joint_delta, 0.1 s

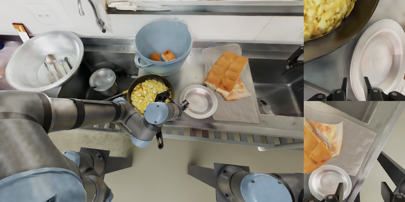R joints -85 -72 -104 -96 95 69, 361 -429 344, -4 8 -100, -90 -44 0, 60. L joints -127 -107 -136 6 83 -81, 323 -102 70, 37 -42 -83, 54 -63 56, 27. Camera 66 -3 763, 39 10 -91, 11 -99 -6

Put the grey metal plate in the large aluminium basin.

R500500500500500500501 L499494502505501499499
